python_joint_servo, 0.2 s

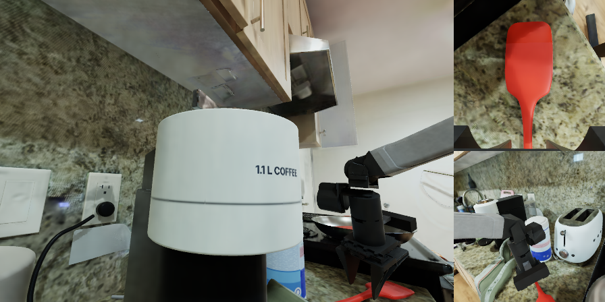R joints -10 132 110 -63 17 105, 468 -93 35, 2 -31 -95, -90 41 -15, 45. Camera 398 438 243, 65 -73 19, -75 -66 2
arm.servo_j([-0.174, 2.309, 1.916, -1.104, 0.305, 1.836])
arm.gripper.move(0.045)

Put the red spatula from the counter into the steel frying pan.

arm.servo_j([-0.196, 2.319, 1.892, -1.065, 0.303, 1.808])
arm.gripper.move(0.044)
